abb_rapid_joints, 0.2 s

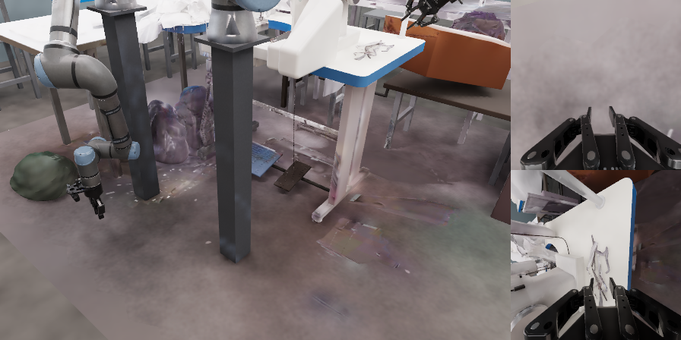R joints -114 -145 -63 -84 125 -33, 653 -569 873, -5 64 -76, 2 -76 -64, 35. L joints -230 -230 -56 16 90 50, -292 238 86, -1 0 -100, 17 98 0, 40. Camera -857 -1141 1213, 63 54 -55, 66 -75 2
T_ROB_R: MoveAbsJ [-113.5,-144.9,-63.2,-83.7,124.8,-33.1], vmax, fine, tool0;
T_ROB_R: g_MoveTo 35.3;
T_ROB_L: MoveAbsJ [-229.8,-230.1,-55.8,16.2,90.0,49.8], vmax, fine, tool0;
T_ROB_L: g_MoveTo 39.7;

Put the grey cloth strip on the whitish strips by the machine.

T_ROB_R: MoveAbsJ [-119.8,-140.1,-66.1,-89.2,122.3,-40.0], vmax, fine, tool0;
T_ROB_R: g_MoveTo 35.0;
T_ROB_L: g_MoveTo 39.5;
